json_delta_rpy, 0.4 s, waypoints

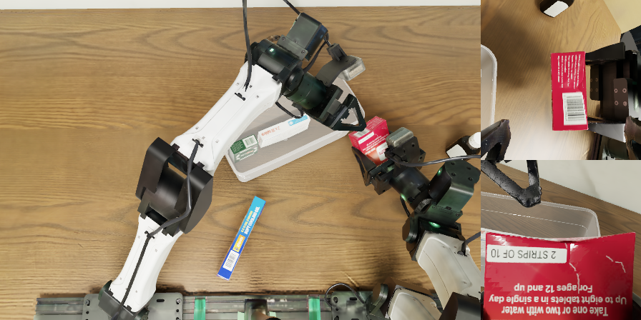R 318 -232 145, 83 46 -30, 51 -85 10, 68. L 348 -174 196, -24 -79 -56, -64 -31 71, 75. Camera 25 34 900, 32 0 -95, -1 -100 0

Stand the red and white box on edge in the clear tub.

{"right": {"position": {"x": -0.1, "y": 0.0, "z": 0.2}, "grip": 0.68}, "left": {"position": {"x": -12.4, "y": -26.3, "z": -14.9}, "rotation": {"roll": 1.5, "pitch": -0.7, "yaw": 0.0}, "grip": 0.80}}
